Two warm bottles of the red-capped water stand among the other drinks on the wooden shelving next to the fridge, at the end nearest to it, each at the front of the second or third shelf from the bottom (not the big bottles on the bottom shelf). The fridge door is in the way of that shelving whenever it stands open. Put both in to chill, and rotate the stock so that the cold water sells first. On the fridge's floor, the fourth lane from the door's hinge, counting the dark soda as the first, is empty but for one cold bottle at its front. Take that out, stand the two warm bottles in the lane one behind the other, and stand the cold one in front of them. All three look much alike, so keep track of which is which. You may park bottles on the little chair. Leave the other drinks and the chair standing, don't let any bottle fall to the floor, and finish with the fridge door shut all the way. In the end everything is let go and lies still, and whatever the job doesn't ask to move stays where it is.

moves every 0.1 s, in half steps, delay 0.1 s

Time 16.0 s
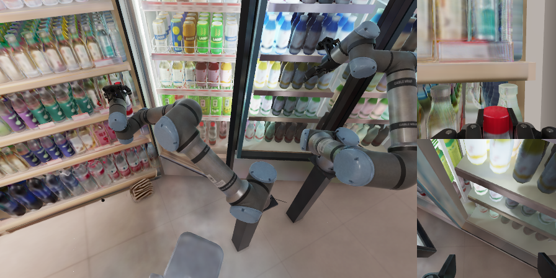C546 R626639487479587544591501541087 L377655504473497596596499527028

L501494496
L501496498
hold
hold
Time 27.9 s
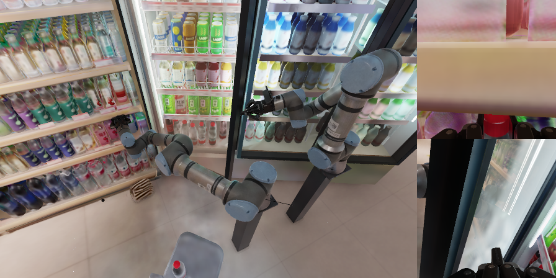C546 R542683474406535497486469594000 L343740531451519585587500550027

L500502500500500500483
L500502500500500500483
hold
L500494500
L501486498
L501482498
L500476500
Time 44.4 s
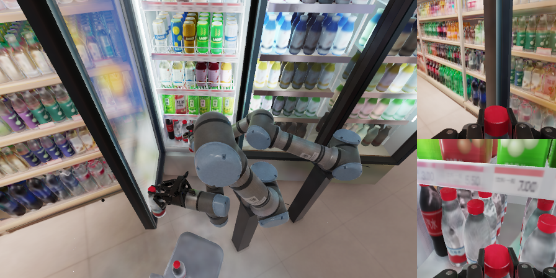C546 R470763522480543588597499523027 L439696369408519535536501593027

R644450372501482503490 L508530766501566498490
R677446401501478503490 L504542764501562498490
R700444420501476503490 L503552762500558500490
R712444438501476503490 L503566757500554500490
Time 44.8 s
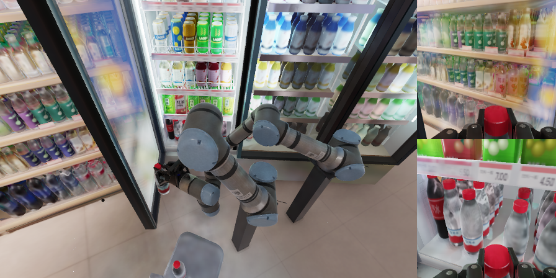C546 R482760507475543587596499528027 L439698398420519558559500581027

R718442449501476503490 L504578754500550500490
R722442455501478503490 L509594749500546500490
R724442458499480502490 L513608744498544499490
R723442453499482502490 L523624735498544499490
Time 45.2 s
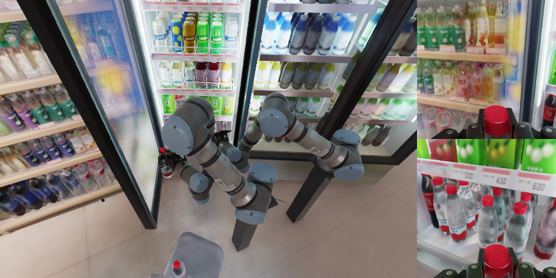C546 R511754499465543583592499539027 L439707432437519575577500564027

R722442451499484502490 L532636728498544499490
R715442446502486501490 L545648716499546497490
R706442442502488501490 L557658708499548497490
R673448448502492501490 L573666695499552497490
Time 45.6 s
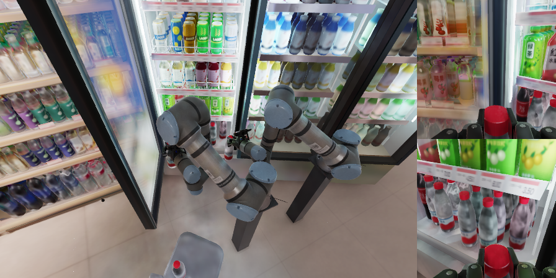C546 R538749494460543581589499545027 L442723460452520585587500549027

R643454456501494503490 L586674685498554499490
R596464469 L599676677500556500490
R559474481 L611676671500558500490
R530482488 L613660670500556500490
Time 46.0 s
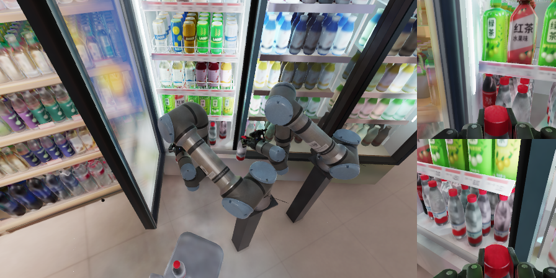C546 R555744489457543579588499548027 L450740480469520593595500531027

R515486495 L614646668502554501490
R505490498 L593612649502544501490
R503492499 L575582631502534501490
R498494499 L550552591500522500490
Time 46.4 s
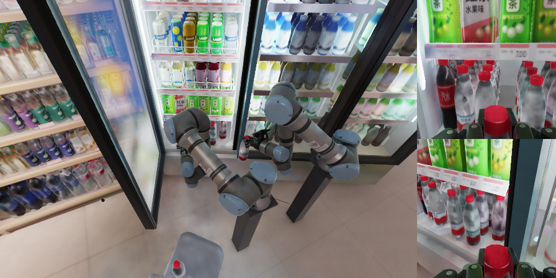C546 R560743487457543579588500548027 L464760503493519598600500507027

R497496501 L530530559500512500490
L517518533500506500490
L509510516
L504508506
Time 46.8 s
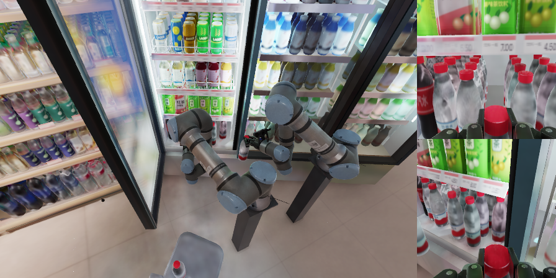C546 R560742487456542579588500548027 L469764512500519598600500500027

L503506503
L502504501
hold
hold
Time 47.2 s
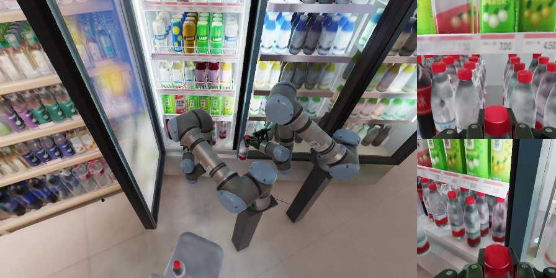C546 R559742487456542579588500548027 L469765513500519598600501499027

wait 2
L500500526
L502500555501502498490
L504500588501504498490
L505500612501506498490
L506500625502506501490
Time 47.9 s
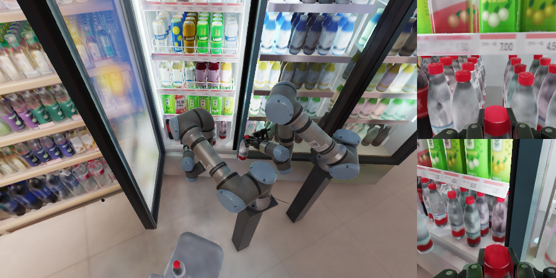C546 R559742487456542579588500548028 L469765518501519598600500499027

L505500633502506501490
L505498638502506501490
L507498640502506501490
L507498640502508501490
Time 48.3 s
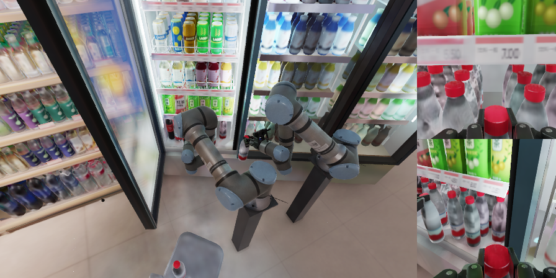C546 R559742487456542579588500548028 L470766533504518598600500496027

L507500639502508501490
L506500621502506501490
L504500603
L504504577
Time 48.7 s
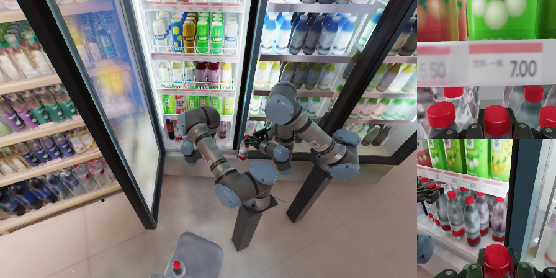C546 R559742487456542579588500548028 L471766550507518598600500493027

L503510557
L502508538500500500514
L501506520500500500511
L500504511500500500511
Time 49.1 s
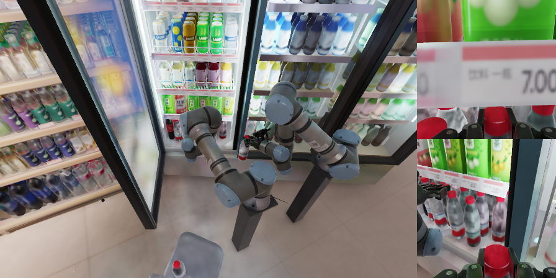C546 R559742487456542579588500548028 L471767557507518598600500493027

L500502504500500500511
L501502503500500500509
hold
hold
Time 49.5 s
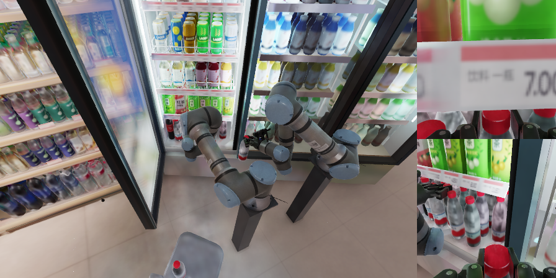C546 R559742487456542579588500548027 L471767558507517598600500493037

hold
L498500471
L497498443
L494494396
L490488363
L489480334
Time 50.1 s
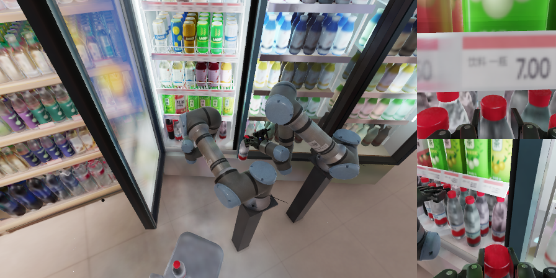C546 R559742487456542579588500548027 L471768552507518598600500493037

L487476316
L482472297499498497540
L479468283495496496540
L464470271487484489540
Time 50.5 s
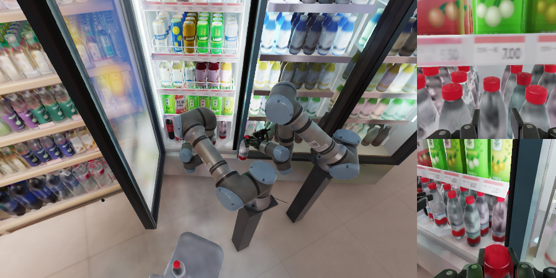C546 R559742487456542579588500548027 L469766531507518598600500493037

L453474262479474483540
L442480257473462476532
L435486252468452472517
L433494252469446470500
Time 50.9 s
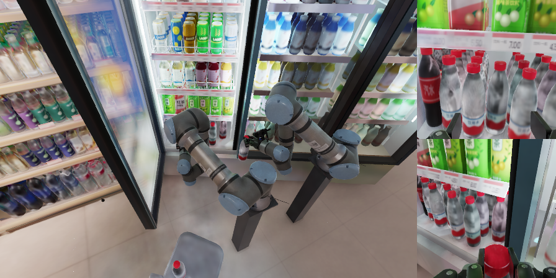C546 R559742487456542579588500548027 L465764506501524597600494500077

L431498251469440470500
L434502250472436472500
L436504249474434474500
L442506246477432478500
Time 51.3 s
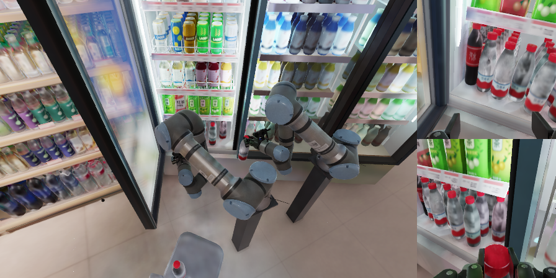C546 R559742487456542579588500548027 L455764473481539590594483528079

L444508245480432481500
L451508244481430484500
L457508242484430485500
L463508242485428488500
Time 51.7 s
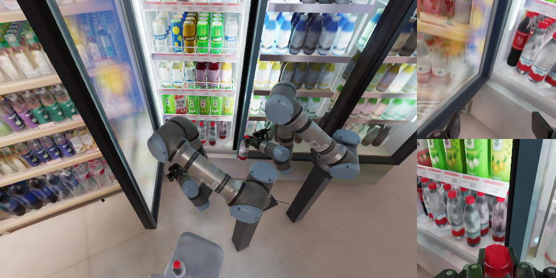C546 R559742487456542579588500548027 L449765446463549579583479552079

L468508240488428491500
L477510239488426493500
L484514237489426496500
L494514239490424498500
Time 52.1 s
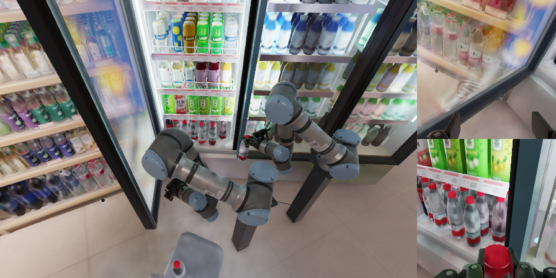C546 R559742487456542579588500548027 L444766411442556559559480578079

L501516238489424500500
L514516239490424504500
L524516239489424506500
L539518240487424510500
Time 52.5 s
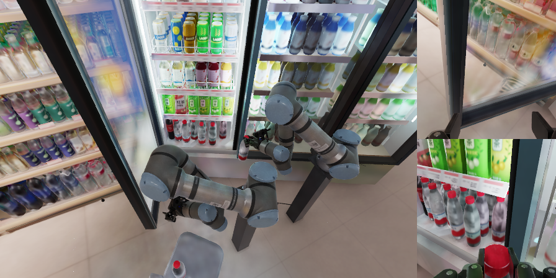C546 R559742487456542579588500548027 L443769380427558536532483593079

L553520243488422515500
L577526253486424518500
L595532262484426524500
L618544291481434527500
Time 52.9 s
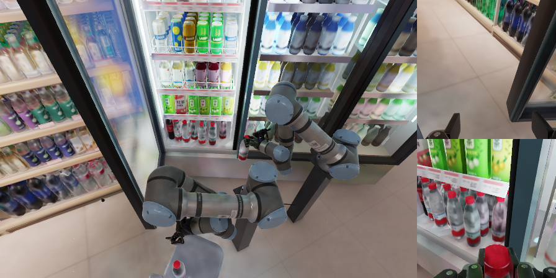C546 R559742487456542579588500548027 L447771353418556511505489599079

L635556319477442530500
L614566365479456526500
L586572403481468520500
L554556440486480514500
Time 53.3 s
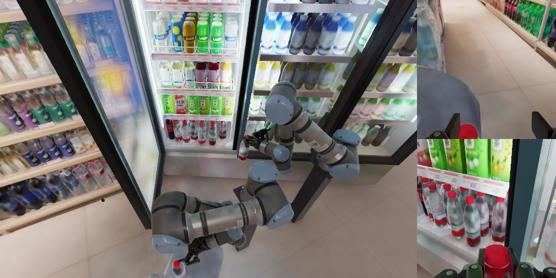C546 R559742487456542579588500548027 L462778326412544482478496597079

L531538465491490507500
L516520481494494504500
L508510490
L504504495
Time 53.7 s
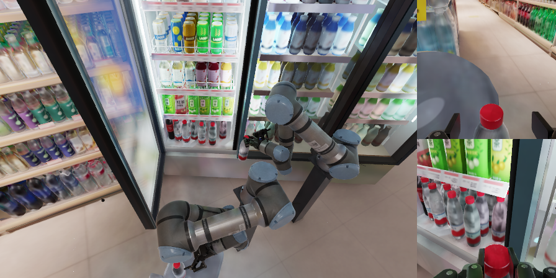C546 R559742487456542579588500548027 L467784321412540474472500596079

hold
hold
hold
hold
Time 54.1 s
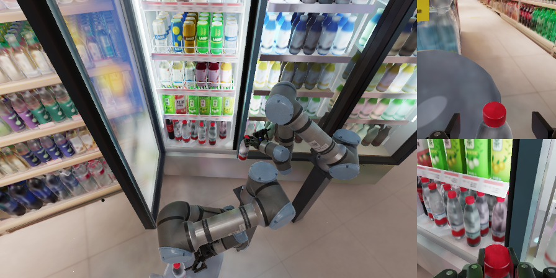C546 R559742487456542579588500548027 L467784320412539473471500596079

hold
L486516497498500510482
L474536490494500519482
L457542485493500529482
L445544480490500535490
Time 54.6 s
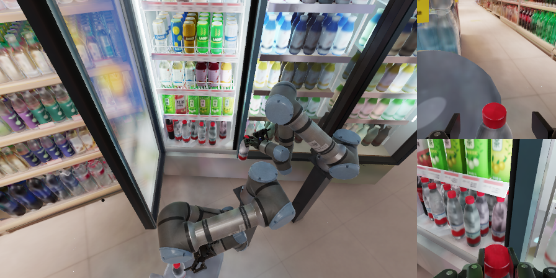C546 R559742487456542579588500548027 L466786320411536473471500596075

L453532483491500527460
L466522489494500519460
L480512492496500509460
L489506496498500506460
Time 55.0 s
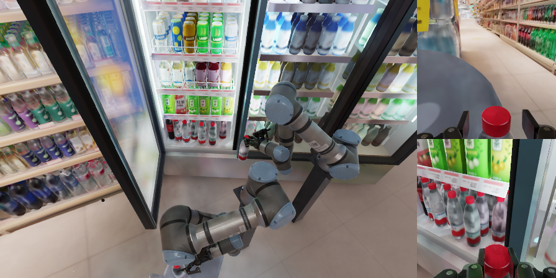C546 R559742487456542579588500548027 L460790318407524472471500596056

L494504498499500502460
L498502499500500500474
L501502498500500500481
L503502499501500498481
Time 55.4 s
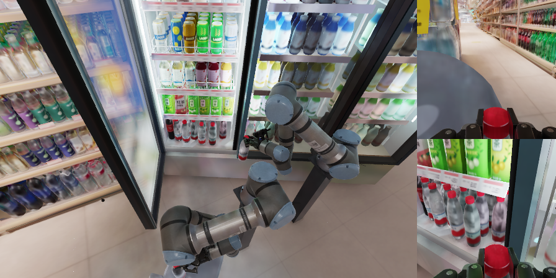C546 R559742487456542579588500548027 L459790318407522472471500596029

L503502499501500498481
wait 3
L500476506
L497448514
L487414532500502500490
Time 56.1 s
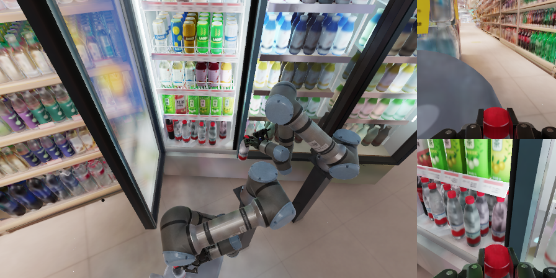C546 R559742487456542579588500548027 L459790318407523472471500596029

L477382551
L452360582500510506490
L431346608499518508490
L414346640499528508490
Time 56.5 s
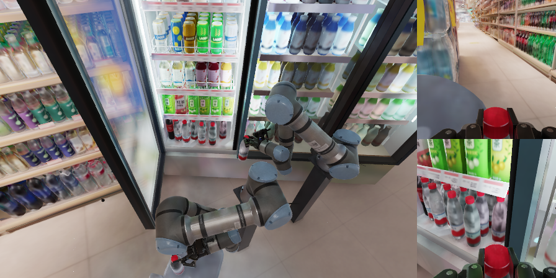C546 R559742487456542579588500548027 L457780322407523473472500596029

L404352664499536508490
L409368692500544504490
L418382711500550504490
L435402728501554503490
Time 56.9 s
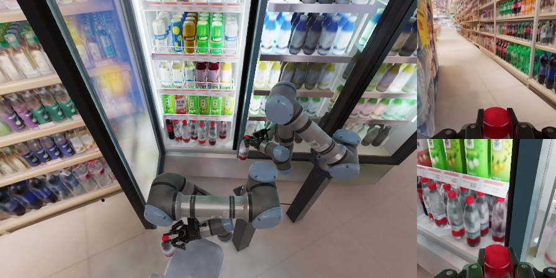C546 R559742487456542579588500548027 L445761342403519487486500599029

L451418741500558500490
L469434750500560500490
L482446756501562498490
L494460758501562498490
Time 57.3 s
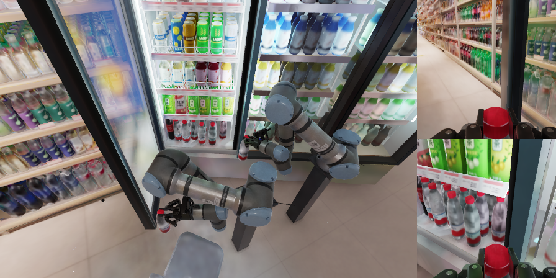C546 R559742487456542579588500548027 L438751370402519510510500599029

L502468759501560498490
L509480760500560500490
L512486761500558500490
L517496761500558500490
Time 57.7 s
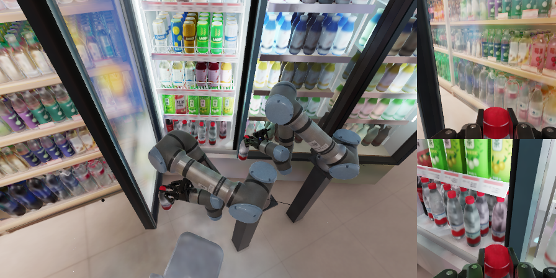C546 R559742487456542579588500548027 L437748401408520534535500594029

L520502762500558500490
L526510760500560500490
L530516760500562500490
L542524758500568500490
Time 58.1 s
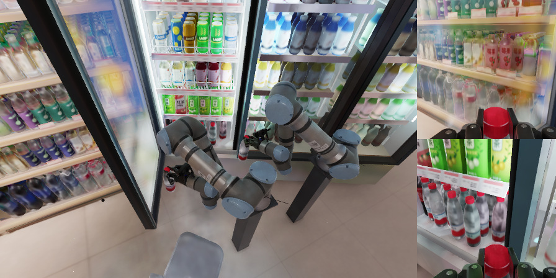C546 R559742487456542579588500548027 L439748433419520556557500582028

L549530756500572500490
L566538750500580500490
L579544745500588500490
L599550733500594500490
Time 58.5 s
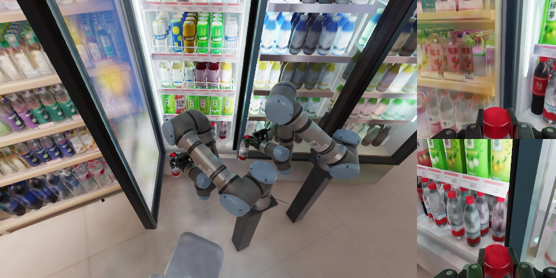C546 R559742487456542579588500548027 L443752460436520574576500565028

L613552724500600500490
L617550710502594501490
L619548698502588501490
L599538667503570499490
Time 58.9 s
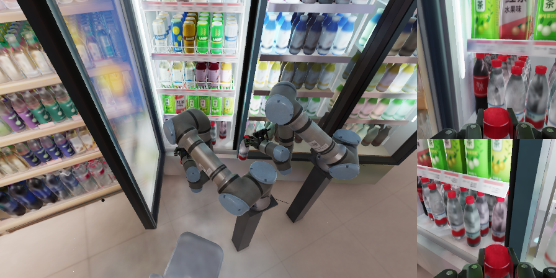C546 R559742487456542579588500548027 L457760492474520594596500526028

L580526640503552499490
L553516594502532501490
L533508558502518501490
L518504531500510500490
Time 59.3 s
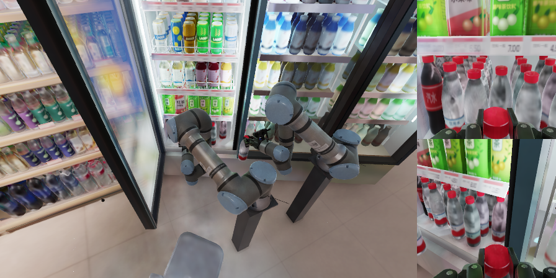C546 R559742487456542579588500548027 L467763510497519598600500503028

L509502514
L506500507
L503500503
hold
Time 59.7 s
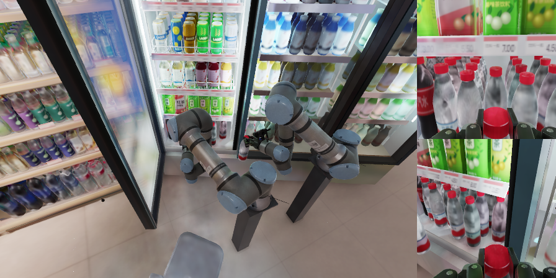C546 R559742487456542579588500548027 L468764512500519598600500500028

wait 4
L502498527502502501490
L504498555
L505498590504506500490
L507500617504508500490
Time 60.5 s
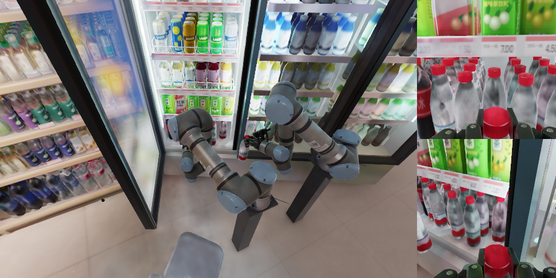C546 R559742487456542579588500548027 L469764515501519598600500499028

L508504630504510500490
L509506635503510499490
L508506615503508499490
L507506595503506499490
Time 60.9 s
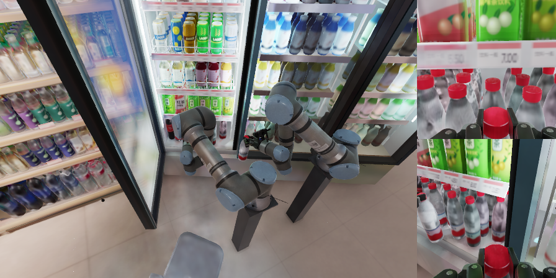C546 R559742487456542579588500548027 L469763530505517598600500495028

L506506576
L505506562
L504506555
L503506551503500499490
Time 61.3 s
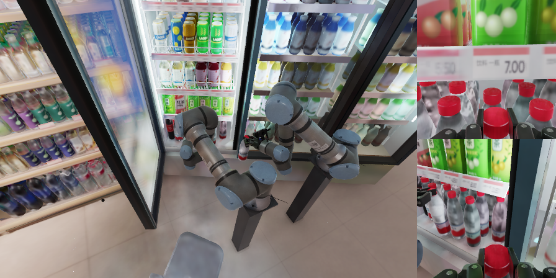C546 R559742487456542579588500548027 L470764540507516598600500493028

L504506549
L502506548
L502506548
L502506548502500501490
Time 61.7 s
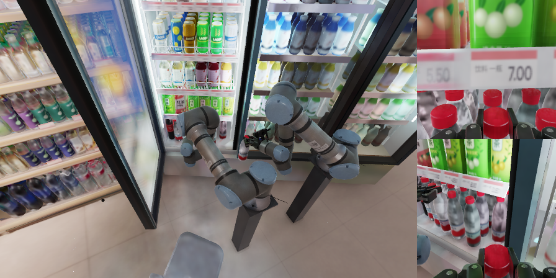C546 R559742487456542579588500548027 L470764547507515599600500493028

L503506546
L503506546503500499490
L503506546
L505506547
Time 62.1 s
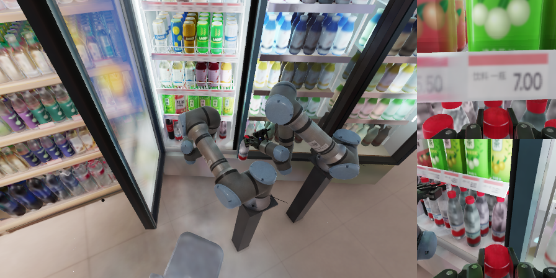C546 R559742487456542579588500548027 L471764552507514599600500493028

L505506547503500499490
L503506546
L502510533
L501514520
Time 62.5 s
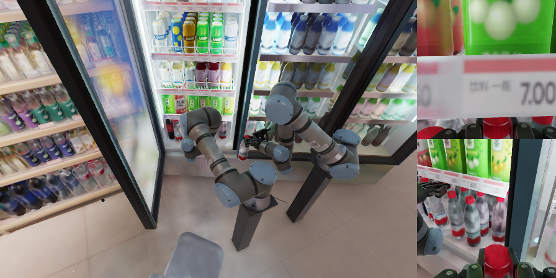C546 R559742487456542579588500548027 L471764558508513599600500492028

L501514509500500500514
L499512502500500500509
L500510500500500500509
L501508498500500500509
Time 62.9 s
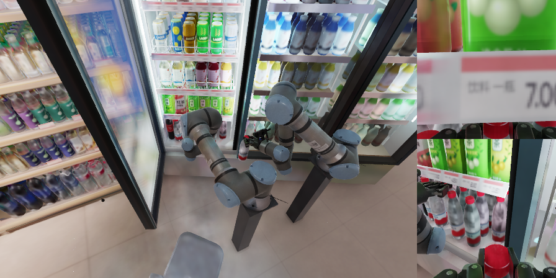C546 R559742487456542579588500548027 L471765560508513599600500492028

L501508498500500500508
L501508498
L501508498
L501506498
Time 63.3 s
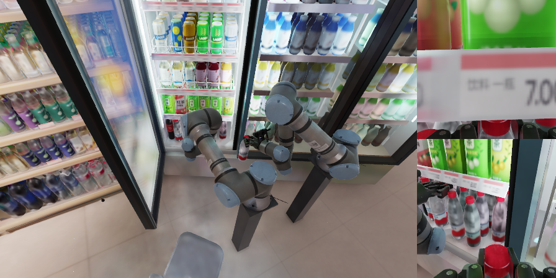C546 R559742487456542579588500548027 L471765560508512599600500492037

hold
hold
hold
hold
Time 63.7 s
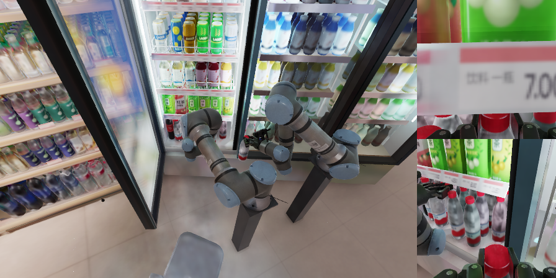C546 R559742487456542579588500548027 L471766560508513599600500492037

hold
L498496473
L496496445
L492494400
L489488366
R475508507 L487484331500500500462
R453516516 L488482308500500500462
